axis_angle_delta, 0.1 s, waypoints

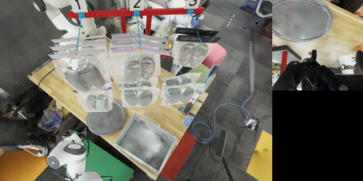R 624 440 266, 65 -19 -73, 34 94 6, 72. Camera 190 140 1439, 49 -12 -86, -22 -98 1

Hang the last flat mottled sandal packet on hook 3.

position: -0.4 1.5 -5.2; rotation: 0.76 0.27 -0.59 23.8; gripper: 7.2
